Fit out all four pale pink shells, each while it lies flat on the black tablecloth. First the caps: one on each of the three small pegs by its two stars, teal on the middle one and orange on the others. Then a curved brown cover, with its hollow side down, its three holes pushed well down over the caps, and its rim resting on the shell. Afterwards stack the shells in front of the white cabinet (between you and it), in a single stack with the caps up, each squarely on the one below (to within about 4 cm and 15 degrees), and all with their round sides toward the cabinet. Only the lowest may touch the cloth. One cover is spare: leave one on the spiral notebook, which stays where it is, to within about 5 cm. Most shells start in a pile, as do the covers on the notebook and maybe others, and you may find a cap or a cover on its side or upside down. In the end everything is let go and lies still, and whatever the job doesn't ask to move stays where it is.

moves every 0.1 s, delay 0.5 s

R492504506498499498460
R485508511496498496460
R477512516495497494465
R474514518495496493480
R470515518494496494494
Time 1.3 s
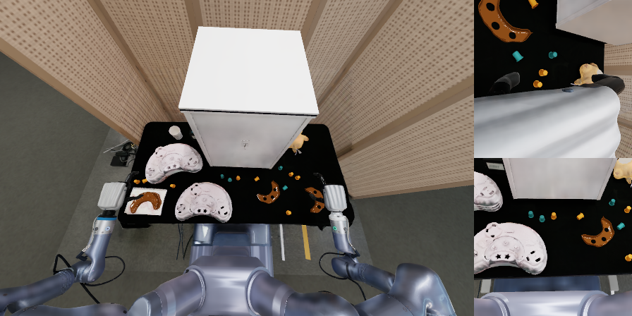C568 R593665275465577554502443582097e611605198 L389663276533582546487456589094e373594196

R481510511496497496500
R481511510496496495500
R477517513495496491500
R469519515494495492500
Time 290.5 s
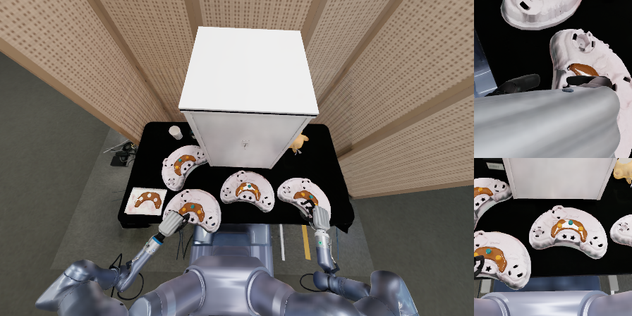C568 R594703252451578539543483589045e606621189 L437711236553585497533482593007e385627202

R505505501501501497500 L496485520502502498506
R503505500 L494485522503502499500
R503503500 L496490514
R502503500500501499500 L497491512502501499500
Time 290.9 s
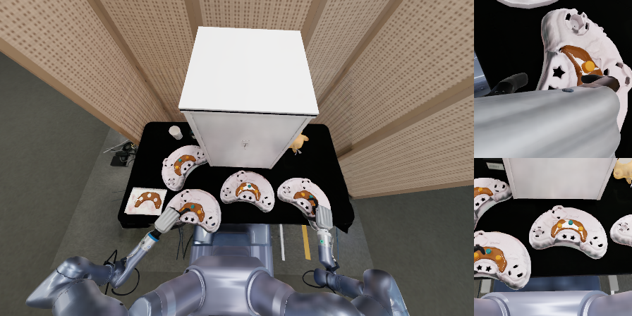C568 R601707253458581541541476588073e604625188 L435703242555583499535478591065e383623205

R501503500 L498492510
R500502499 L497493510
R501502499 L498494508
R501502499501500499500 L499495507
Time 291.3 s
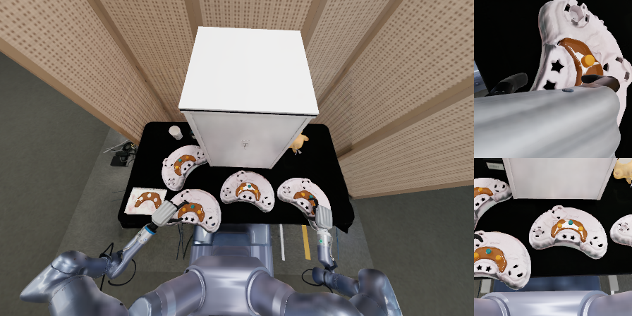C568 R603709253462582542540474588074e602627188 L433698249557582500537474589073e382619209

L499496506500501500500
R499501500 L499496506
L499497506
R500501500 L499498504
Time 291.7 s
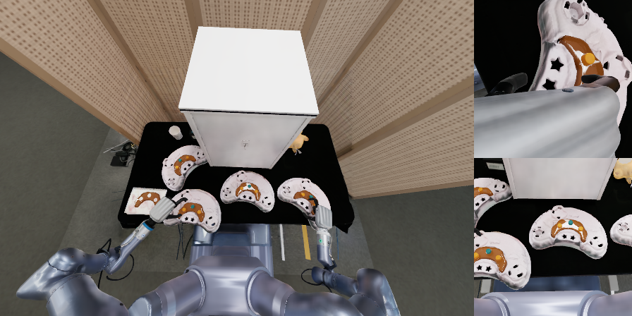C568 R603710253463583542541473587074e602628188 L432695253558582501537473589073e382617211

hold
hold
hold
hold
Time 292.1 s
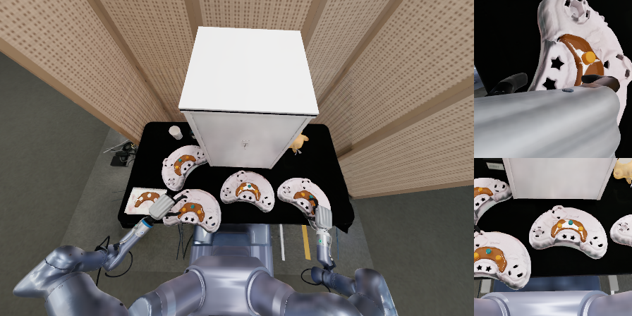C568 R604710253463583543540472587074e601629187 L431693256558582501538472588074e382615213

R500504500
R499507500
R499509499
R500508500
R500505500
R500505500
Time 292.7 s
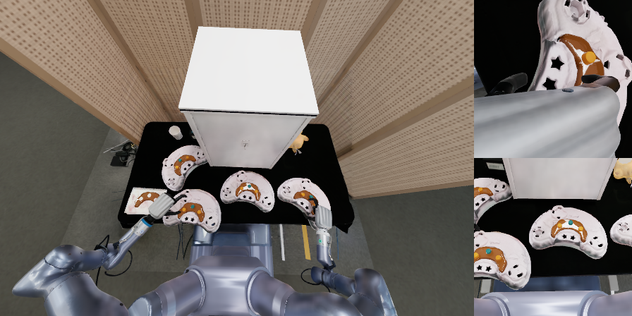C568 R604710253463582543540472587074e601630187 L431693256558582501538473588074e382615213

R500506500
R500506500
R500506500
R500505499
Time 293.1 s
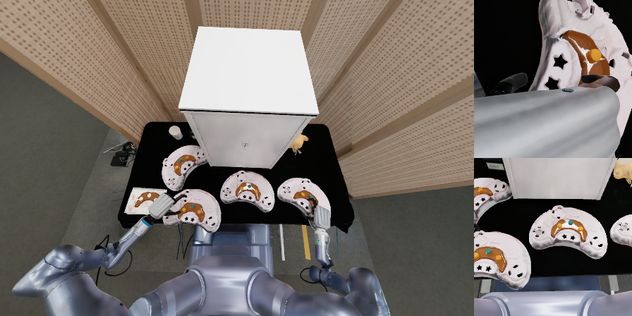C568 R603713253463582543540472587074e599632187 L431693256558582501538473588074e382615213

R499504499
R499504499
R499504499
R499504499
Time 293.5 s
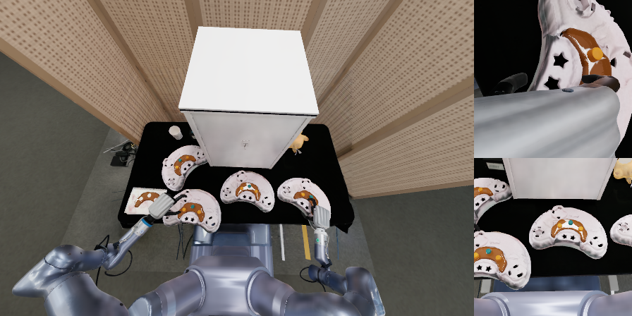C568 R604715253463582544540471587074e597634187 L431693256558582501538473588074e382615213

R500504499
R500504499
R499504499
R499504499
R500504499
R500504499
R499504499
R499504499
R500504499498501500460
R500504499498501500460
R499504499498500500460
R500504499498500500460
R500504499498500500460
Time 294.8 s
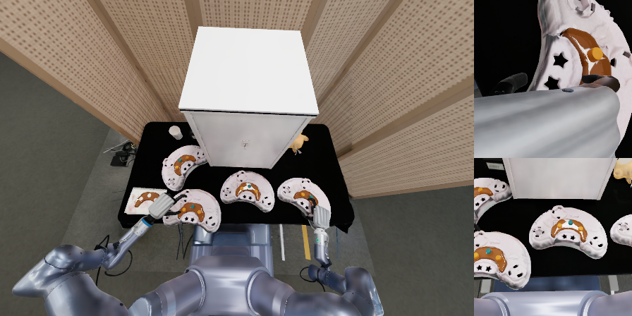C568 R604715253464582544540471587074e597634187 L431693256558582501538473588074e382615213

R500504499
R500504499
R500504499
R500504499
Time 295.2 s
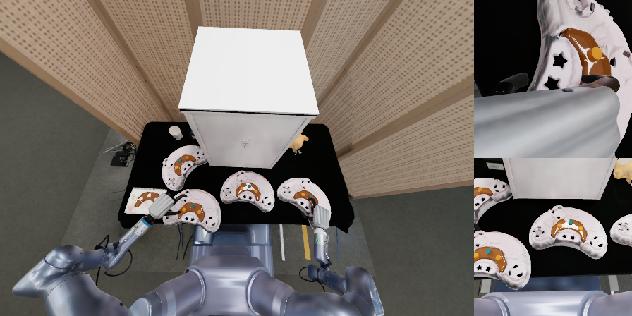C568 R604715254464582544541471587072e597634187 L431693256558582501538473588074e382615213

R500504499
R500504499
R500504499
R500504499
R500504499
R500504499
R500504499
R500504499
R500504499
R500503499
R500501499
R500500499
R500499499
R500498499
R500497500
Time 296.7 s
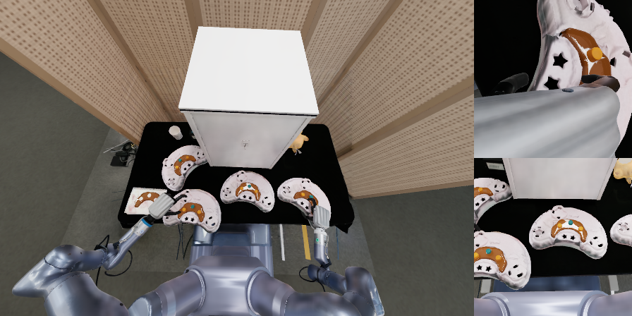C568 R604715254464582544541471587072e597634187 L431693256558582501538473588074e382615213

R500495500
R500494501
R501492502
R501490502
